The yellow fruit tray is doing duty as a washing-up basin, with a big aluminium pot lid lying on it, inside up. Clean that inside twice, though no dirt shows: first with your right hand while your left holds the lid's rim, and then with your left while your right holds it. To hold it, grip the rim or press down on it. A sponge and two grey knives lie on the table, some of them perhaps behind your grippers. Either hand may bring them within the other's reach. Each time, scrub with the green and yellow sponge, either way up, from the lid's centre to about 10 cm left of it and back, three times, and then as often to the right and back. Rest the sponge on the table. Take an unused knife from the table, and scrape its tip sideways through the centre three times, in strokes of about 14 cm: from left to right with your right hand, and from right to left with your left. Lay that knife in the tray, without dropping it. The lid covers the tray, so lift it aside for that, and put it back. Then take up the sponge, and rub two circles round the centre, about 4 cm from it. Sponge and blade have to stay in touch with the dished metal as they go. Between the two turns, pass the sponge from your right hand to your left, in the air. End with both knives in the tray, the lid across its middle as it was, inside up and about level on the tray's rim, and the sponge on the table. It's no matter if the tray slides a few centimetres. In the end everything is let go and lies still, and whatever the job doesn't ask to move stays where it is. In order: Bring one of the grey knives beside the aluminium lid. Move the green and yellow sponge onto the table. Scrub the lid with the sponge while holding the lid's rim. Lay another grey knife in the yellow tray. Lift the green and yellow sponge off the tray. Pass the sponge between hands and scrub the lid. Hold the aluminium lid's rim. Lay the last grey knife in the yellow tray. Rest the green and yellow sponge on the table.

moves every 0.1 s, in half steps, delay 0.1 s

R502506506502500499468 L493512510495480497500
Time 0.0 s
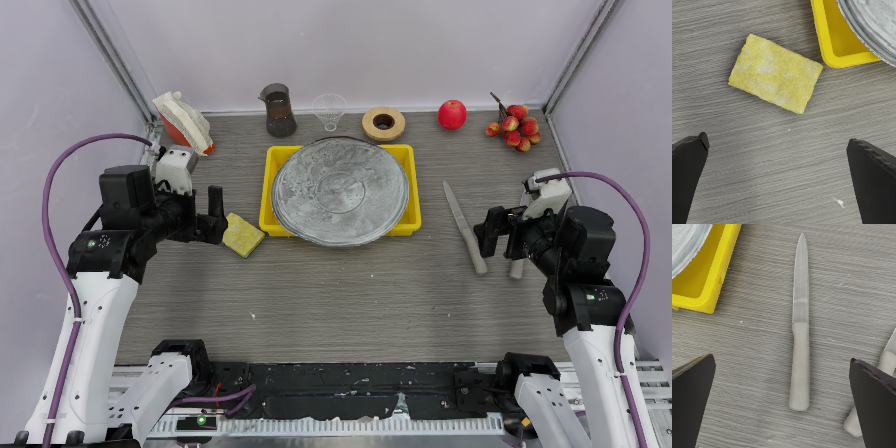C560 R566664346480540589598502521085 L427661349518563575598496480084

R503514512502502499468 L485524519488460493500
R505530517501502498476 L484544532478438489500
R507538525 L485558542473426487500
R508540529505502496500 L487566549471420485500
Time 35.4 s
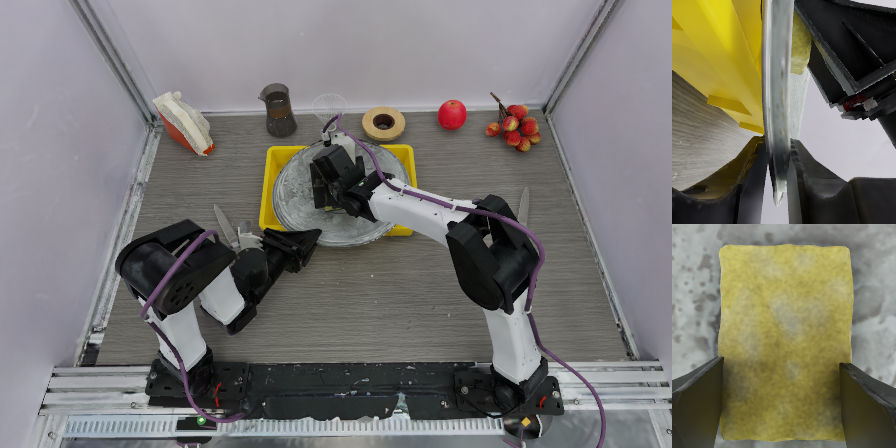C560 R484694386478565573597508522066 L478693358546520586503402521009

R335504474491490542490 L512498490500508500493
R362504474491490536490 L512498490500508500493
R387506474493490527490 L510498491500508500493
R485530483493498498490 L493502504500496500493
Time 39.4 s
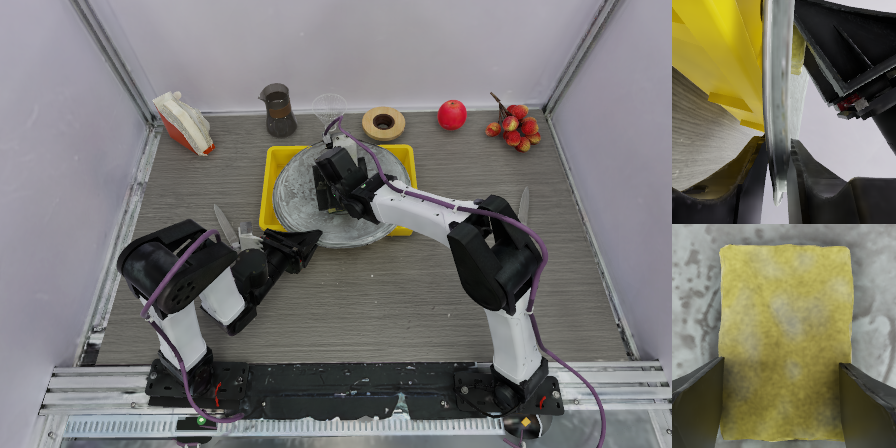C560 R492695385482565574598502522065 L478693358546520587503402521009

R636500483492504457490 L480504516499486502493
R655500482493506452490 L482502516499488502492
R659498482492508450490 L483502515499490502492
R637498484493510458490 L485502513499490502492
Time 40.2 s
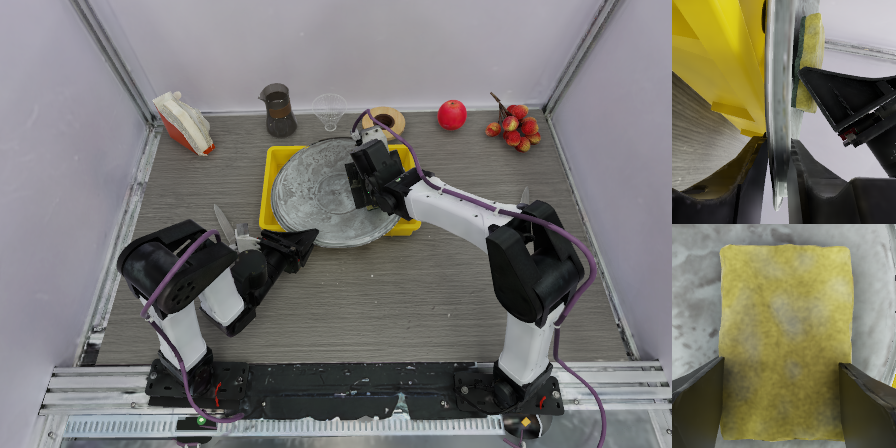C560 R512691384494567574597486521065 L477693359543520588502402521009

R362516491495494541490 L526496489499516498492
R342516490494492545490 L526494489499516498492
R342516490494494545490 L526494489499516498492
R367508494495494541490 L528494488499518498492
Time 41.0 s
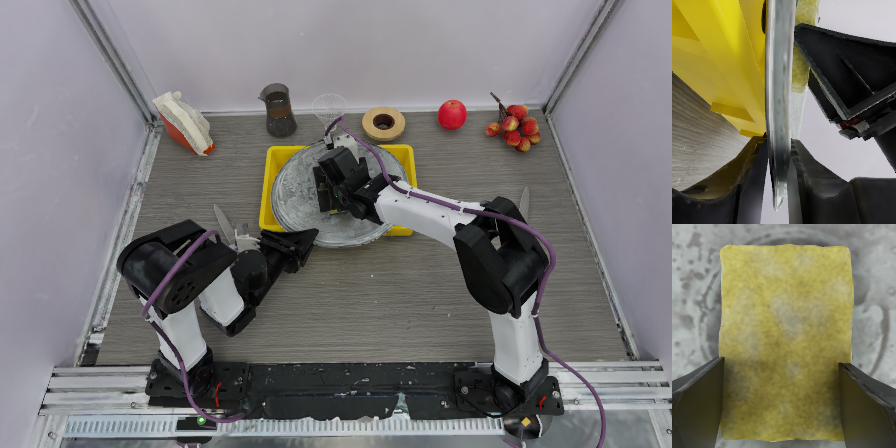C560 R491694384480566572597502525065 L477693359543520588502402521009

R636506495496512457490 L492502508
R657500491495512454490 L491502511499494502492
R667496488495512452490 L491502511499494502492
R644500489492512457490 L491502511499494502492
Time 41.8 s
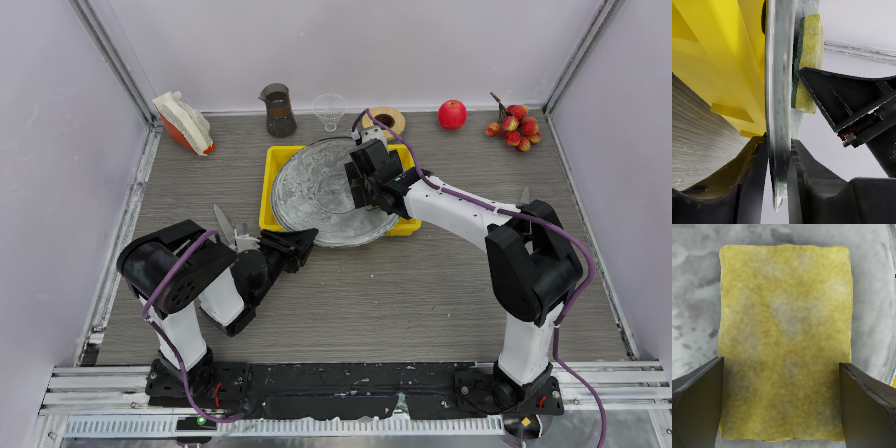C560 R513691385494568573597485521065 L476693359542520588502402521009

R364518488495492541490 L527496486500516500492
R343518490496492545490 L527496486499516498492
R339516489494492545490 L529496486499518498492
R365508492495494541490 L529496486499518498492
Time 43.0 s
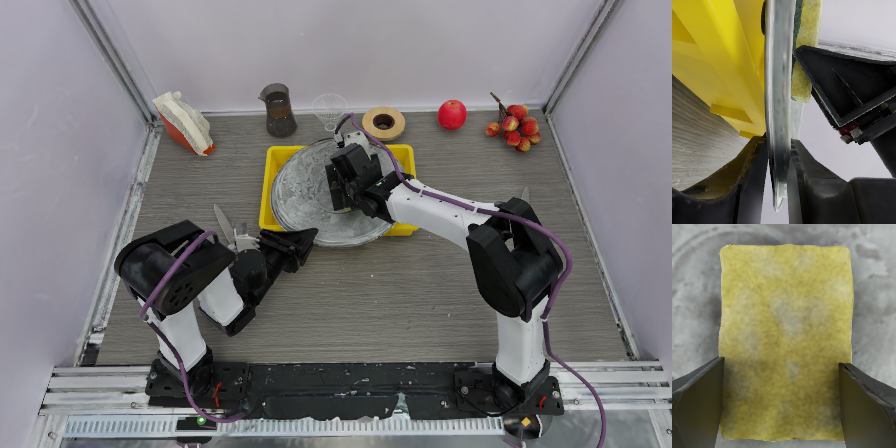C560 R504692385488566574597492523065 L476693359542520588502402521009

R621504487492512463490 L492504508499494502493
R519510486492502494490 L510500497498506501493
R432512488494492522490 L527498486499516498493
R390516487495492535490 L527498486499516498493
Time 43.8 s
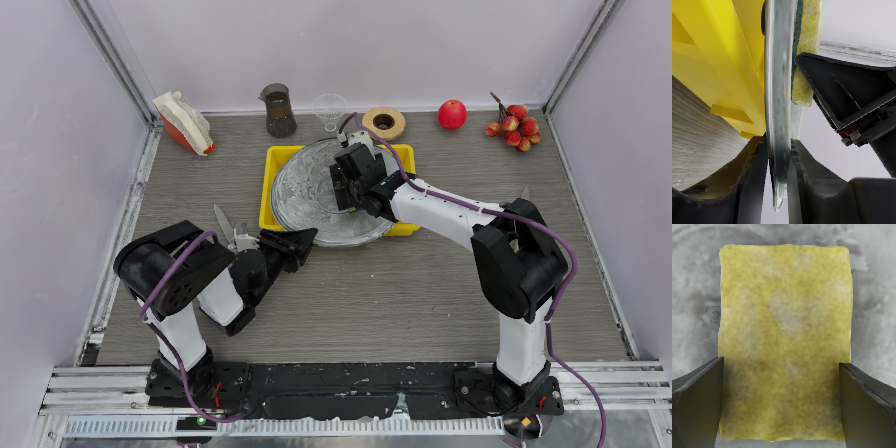C560 R498693384484566573597497524065 L476693359542520588503402521009

R393504495495496533490 L531496485499518498493
R447534482487500514490 L521498492499512498493
R492564471479504498490 L512500497500506500493
R501560473479502493490 L512500497500506500493
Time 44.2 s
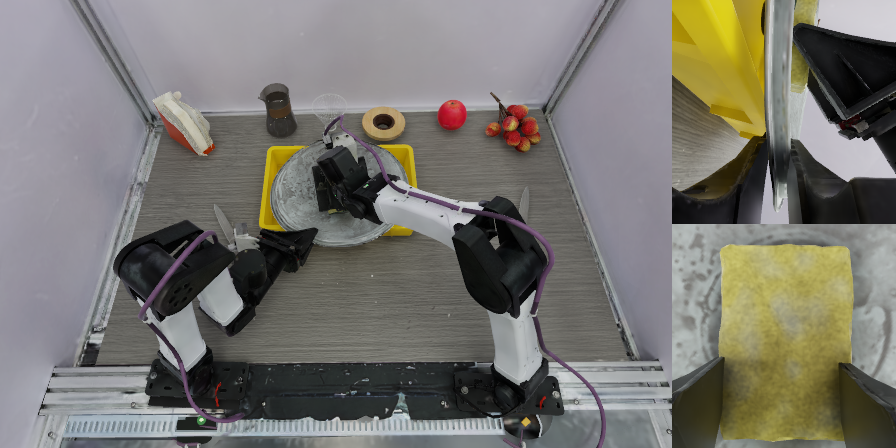C560 R491695384480566572597503524065 L476693359542520588502402521009

R499556473482502495490 L512500497500506500493
R499554473482502495490 L512500497500506500493
R499554473482502495490 L512500497500506500493
R499552473482502495490 L512500497500506500493
R499552473482502495490 L512500497500506500493
R496552472482502495490 L512500497500506500493
R496552472482500495490 L510500497
R496554472480500495490 L509500495
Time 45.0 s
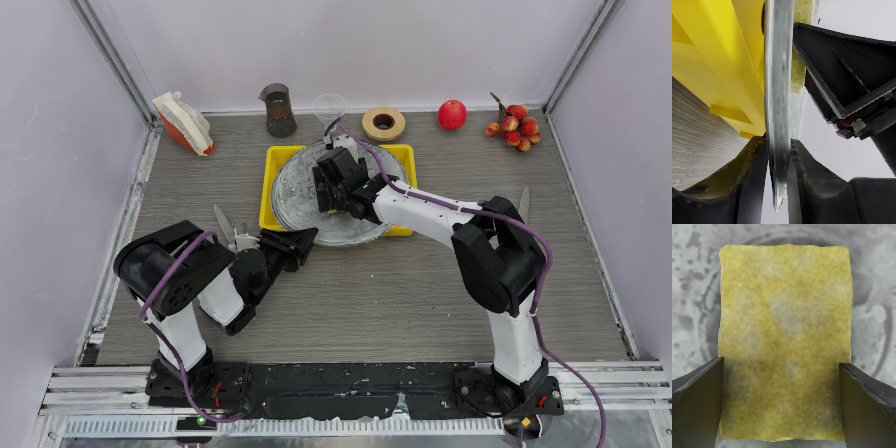C560 R491695384481566572597503524065 L477693359542520588502402521009

R496552472481500497490 L509500495
R496554472481500497490 L509500495
R522482498495508495490 L507500496
R550410523507516494490 L505500496
R555362518507514496490 L503500497
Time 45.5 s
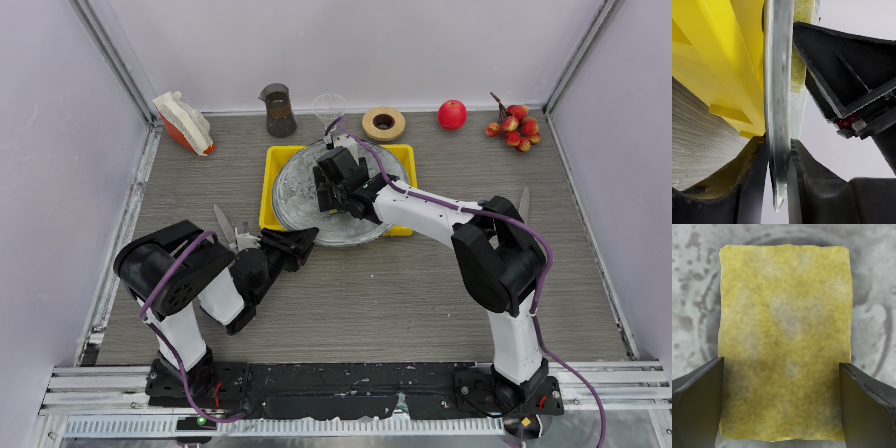C560 R493694384483568571598501522065 L478692359545519588502402520009

R555316510508510500490 L499504496
R579318494512508505490 L492510494
R600336480514506506490 L492514494497498505493
R628384468514504506490 L490514494497498505493
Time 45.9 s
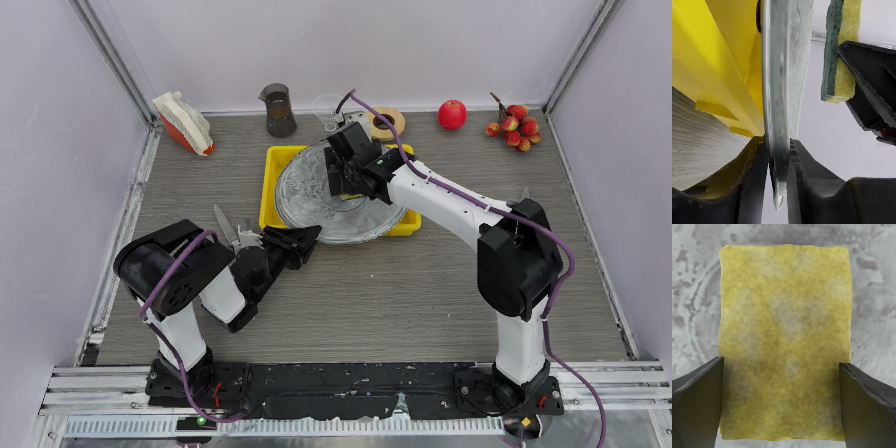C560 R503675384487567573598500518065 L479691360545518587500402520008

R640430467512504507490 L490512494497498505493
R642468464509502504490 L490512494497498505493
R636476466510500506490 L492512494497498505493
R629468470512496507490 L493512498497498505493
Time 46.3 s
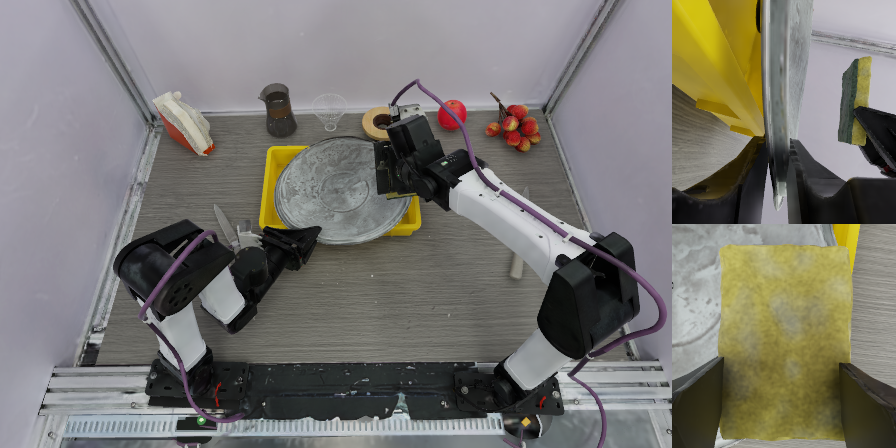C560 R530673376493569572599498513065 L478691359546518587501402520008

R625458473517496508490 L493512498497498505493
R626456477519496509490 L494512500497498505493
R627464479521498507490 L496512499
R607490495524500506490 L496510501
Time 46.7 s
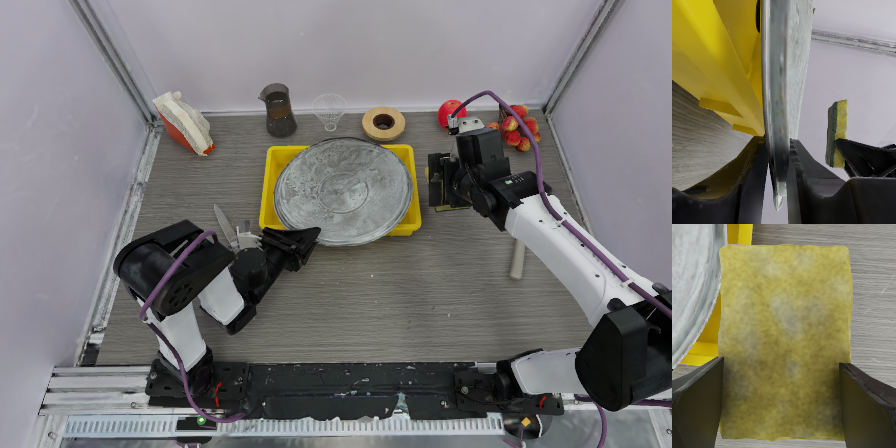C560 R554672368495569573600499508065 L478692359546518587502402519008

R585514514530502504490 L496510501
R539552528526496505490 L496510501
R509574541524494504490 L498510501
R492578546524492504490 L498510501
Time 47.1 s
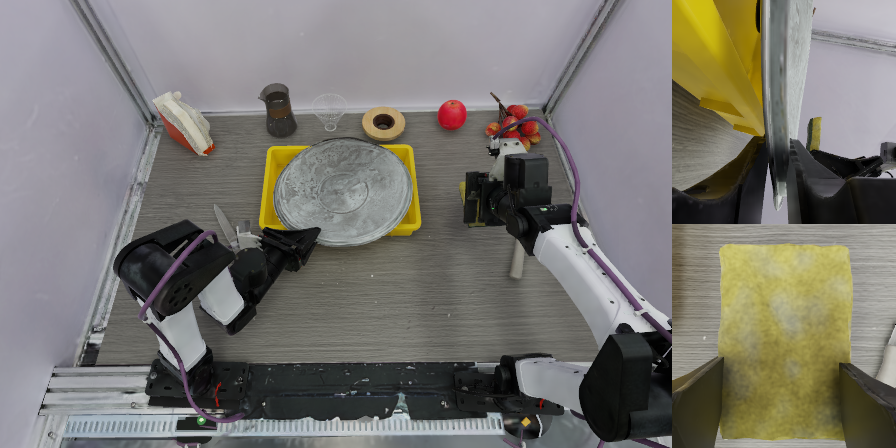C560 R568684364499568573600498503065 L478692359546518587502402519008

R486582547522494504490 L498508501
R484570540520494505490 L499508498
R483554536520494505490 L499508498
R481534535520494505490 L499508498
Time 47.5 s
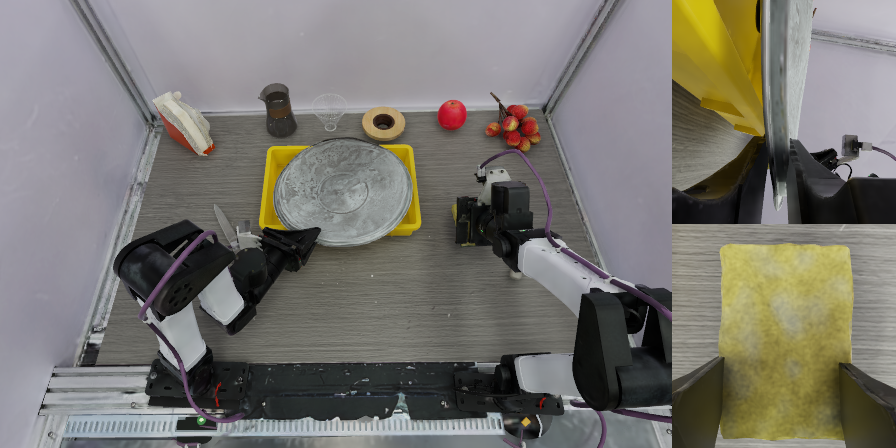C560 R567704363498570571600498505065 L478692359545518587502402519008

R480526531518492505490 L498508501
R478518527514492506490 L498508501
R479514520510492506490 L498508501
R481510514505494505490 L500506500
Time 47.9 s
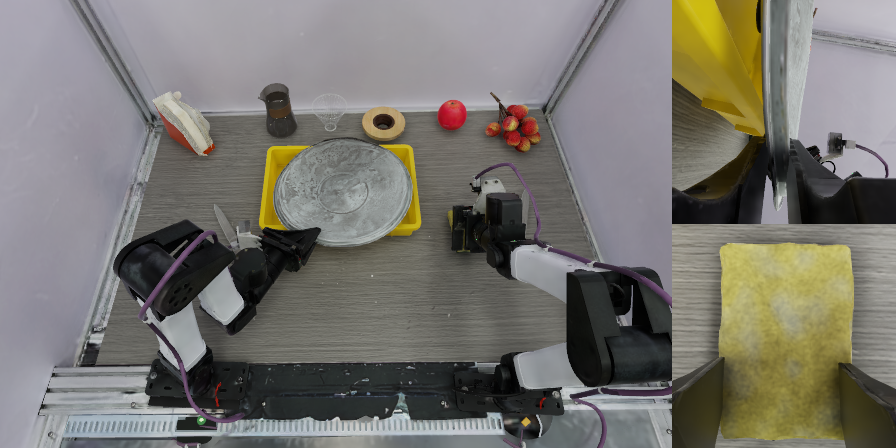C560 R567709365496567574600499506065 L478692359545519587502402520008

R484508509503494503490 L500506500
R483506505503494503521 L500504500
R485506504503494503520
R485506504501494504519
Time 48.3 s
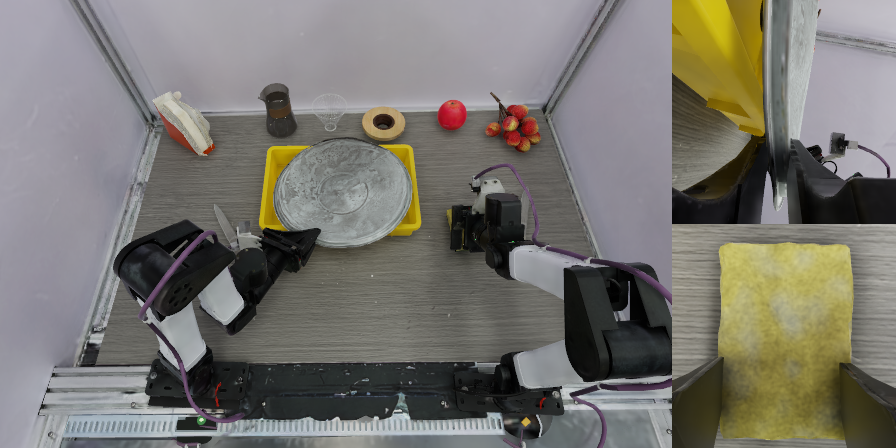C560 R567710364496568573600499506083 L478693359545520587503402521009

R484498511505494503500
R485492513505496503500
R489492511505496503500
R494494508
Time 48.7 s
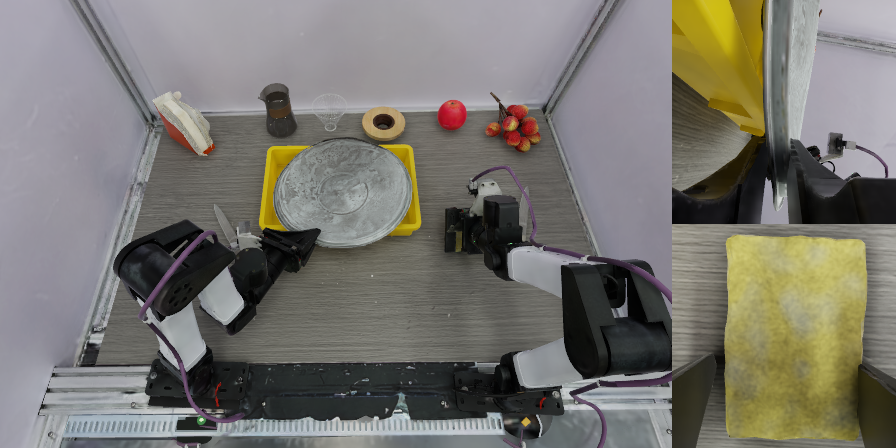C560 R565710364494568573600500508084 L478693359545520587503402521009

R498494509
R500492508
R500494506
R502494506
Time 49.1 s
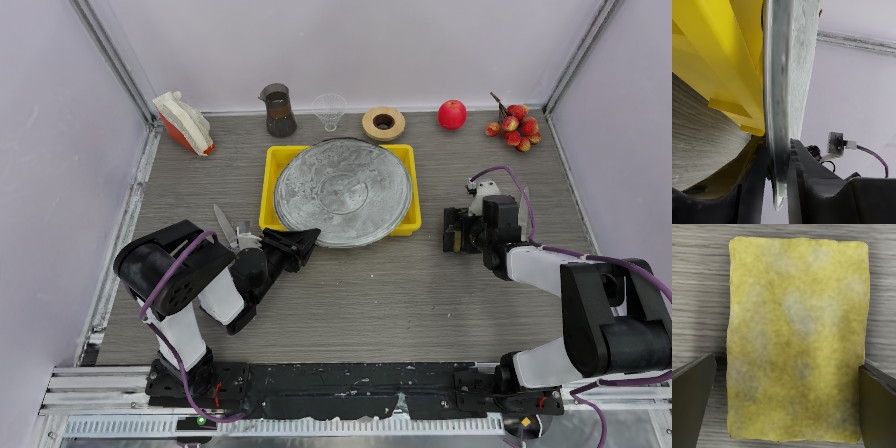C560 R564710365493567574600501509084 L478693359545520587503402521009

R502494506
R502494506
R501494504
R501496504
R501494504
R501496504
R501496504
R499496504
R501496504
R499496502
R501496504
R499496502
R501496504
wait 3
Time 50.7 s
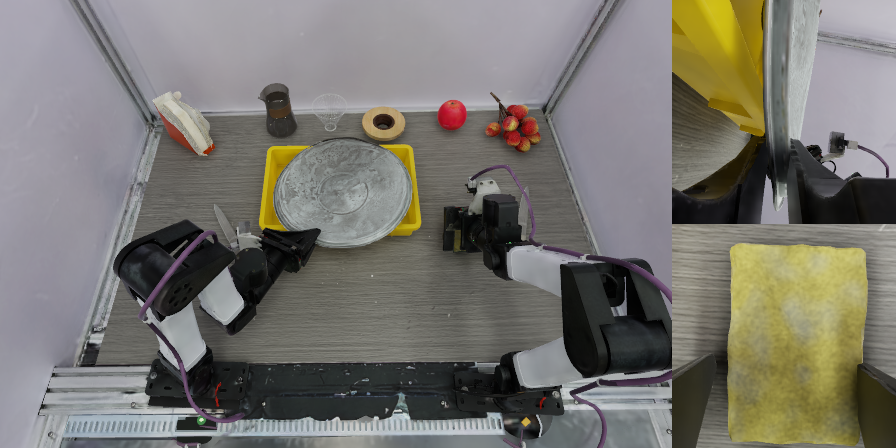C560 R564710365493567574600501509084 L478693359545520587503402521009

hold
R501490489493500498500
R502480479489500497500
R503446481489502499500
R503416482494502500500
R528406480504512499468
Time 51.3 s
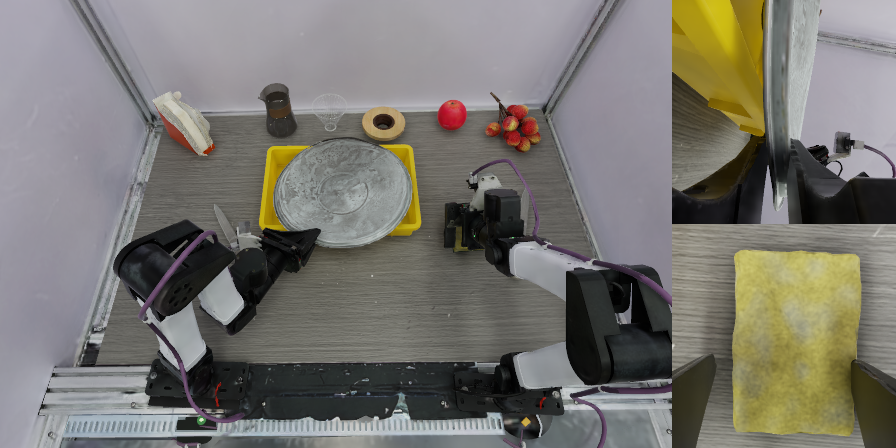C560 R564702366493567574600501509084 L478693359545520587503402521009

R552412471510524497468
R589456448513538496477
R619488436516550498500
R635524419514558498500
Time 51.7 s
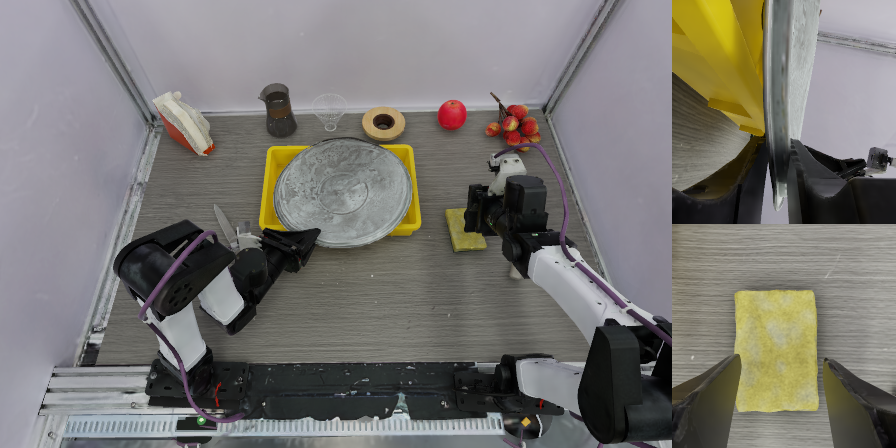C560 R576687363505555583600500494053 L478693359545520587503402521009

R637540412514558498500
R611536427512548499500
R586528443510540499500
R547520466506524500500
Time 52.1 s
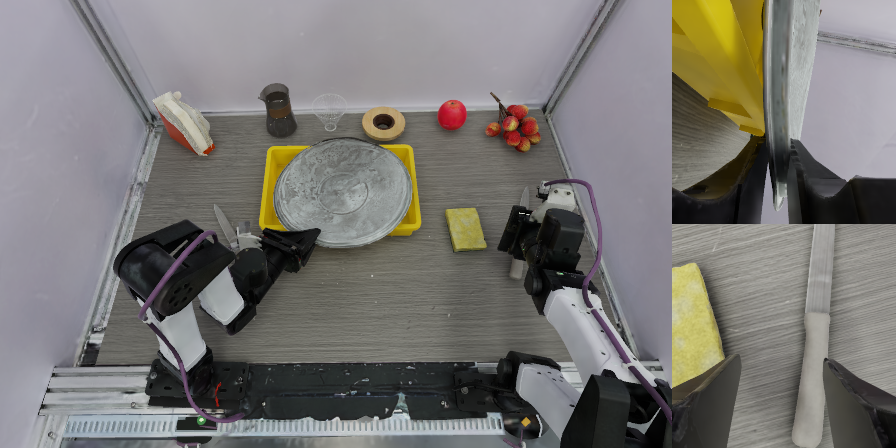C560 R592690353524550583596500472053 L478693359545520587503402521009

R523520479501514502500
R510520485498508501500
R506522484498506501500
R506522484496506501500
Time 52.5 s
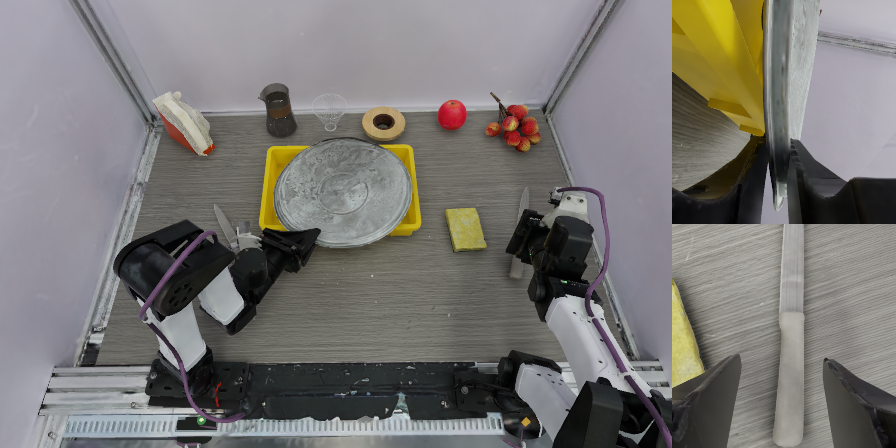C560 R594690352527548583595501469053 L478693359545520587503402521009

R506522484496506501500
R506520484496506501500
R506512490498506501500
R505506495
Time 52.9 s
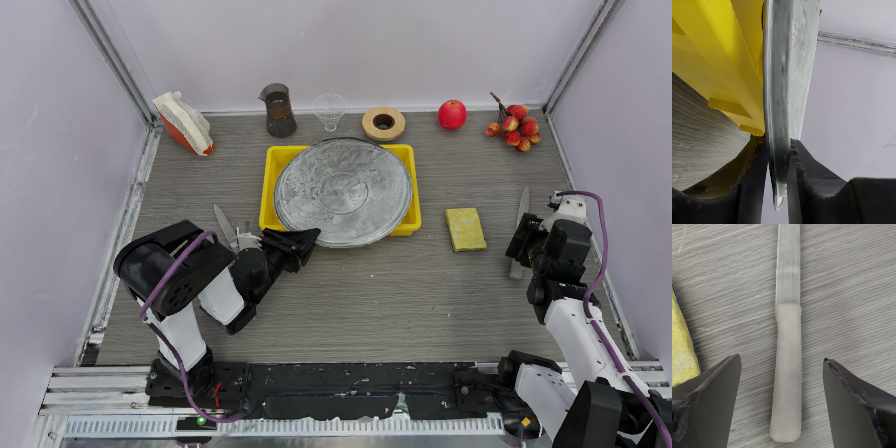C560 R594693350528550582595500467053 L478693359545520587503402521009

hold
hold
hold
hold
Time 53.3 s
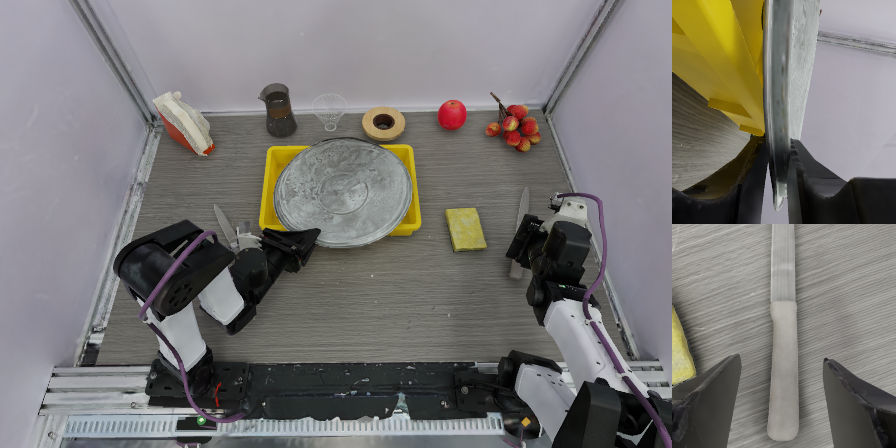C560 R594693350529549582594500466053 L478693359545520587503402521009

hold
R505506511504502499500
R513512523508502498500
R518530536508504498500
R523544545507506496500
R520548542505504496500
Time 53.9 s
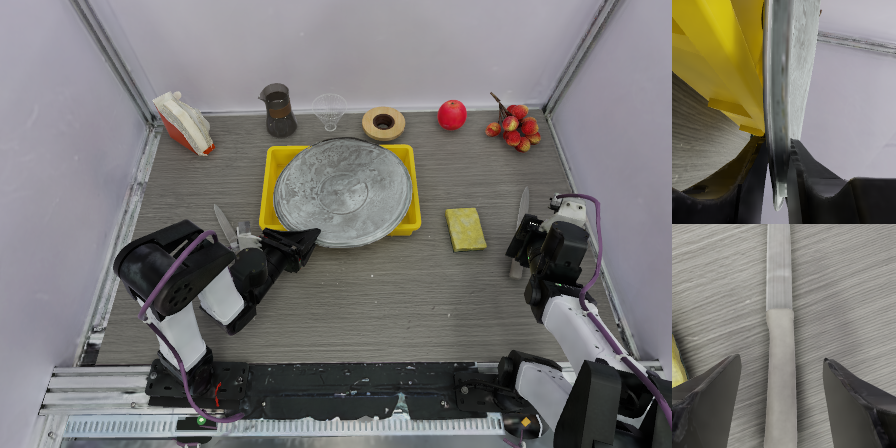C560 R596698353531549581593500464053 L478693359545520587503402521009

R517544539506504498500
R514530534508502498500
R510524528508500498500
R506530515504500499500
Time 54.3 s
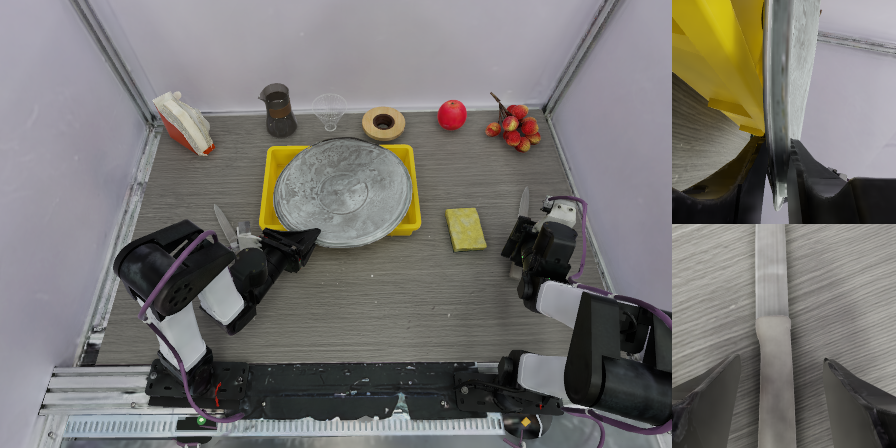C560 R598707357532550580593500463053 L478693359545520587503402521009

R502540506498500501500
R498544492490498503500
R493544481487498504500
R487556462474498505500
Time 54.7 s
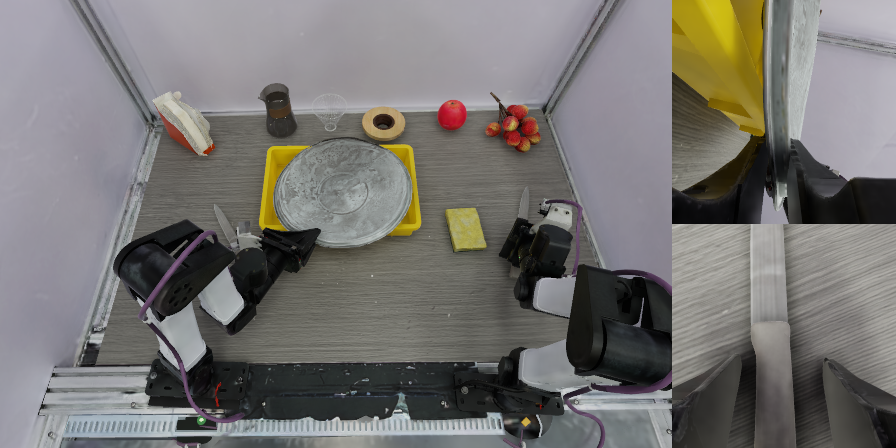C560 R599710358533549581593500462053 L478693359545520587503402521009

R482570449467498509500
R482570449467496509460
R482570449467496509460
R482570449467496509460
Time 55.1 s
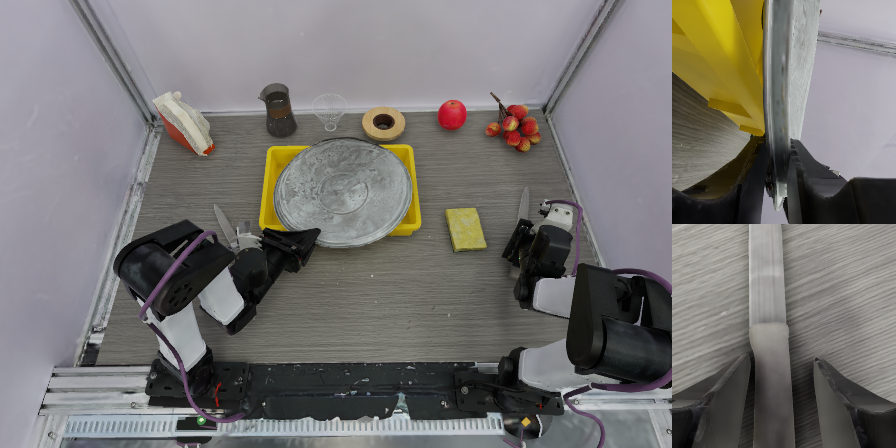C560 R599710358533549581593500462024 L478693359545520587503402521009

R482570449467496509477
R480570450467496509477
R480570450467496509477
R480570450467496509490
R480570450467496509490
R480570450467496509490
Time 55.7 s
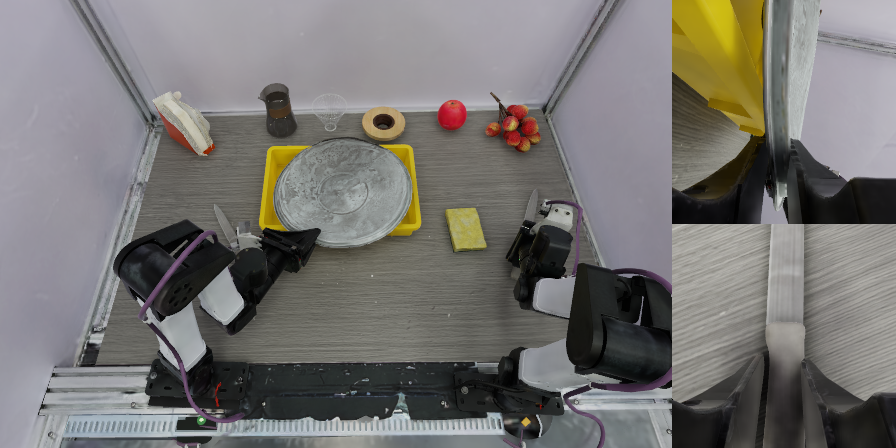C560 R599710358533548581593500462024 L478693359545520587503402521009

R480568450467496509490
R480568450467496509490
R480568450465496510490
R480568450465496510490
R480568450465496510490
R471496485483494505490
R462424521500490500490
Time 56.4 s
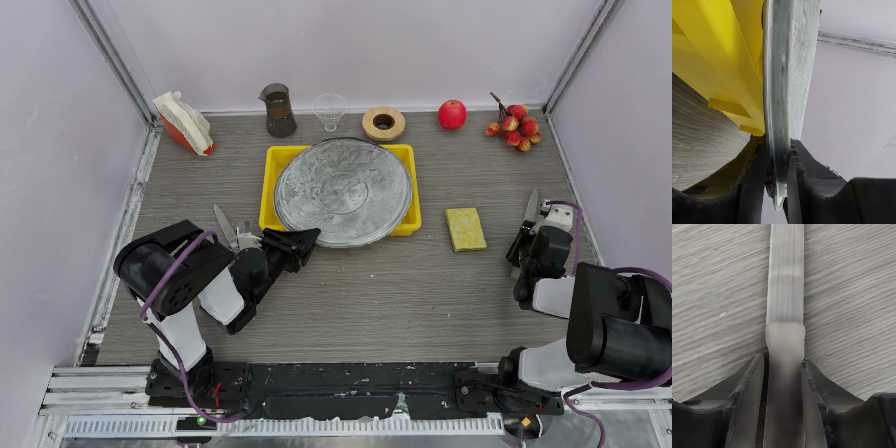C560 R599710358533548581593500462024 L478693359545520587503402521009

R454382513498492499490
R453346511501496498490
R453322509505500496490
R446326501503502497490
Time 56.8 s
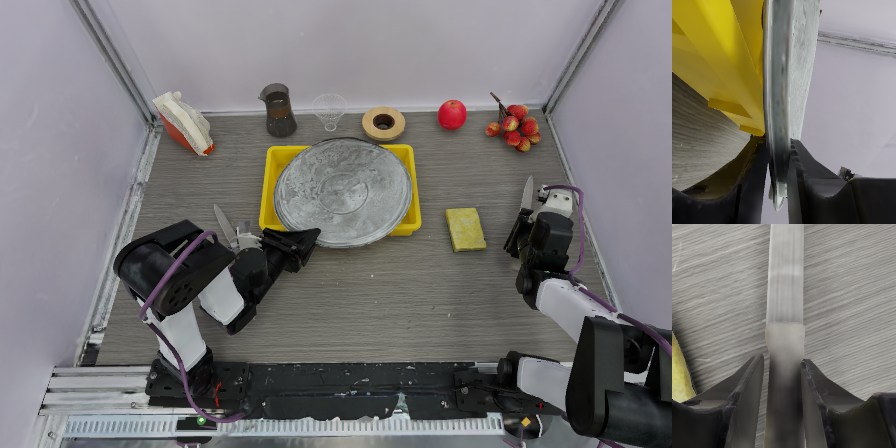C560 R592690359530546584594500466024 L478693359545520587503402521009

R411372502491494498490
R384408508484488500490
R357440509477480500490
R349454509475478501490
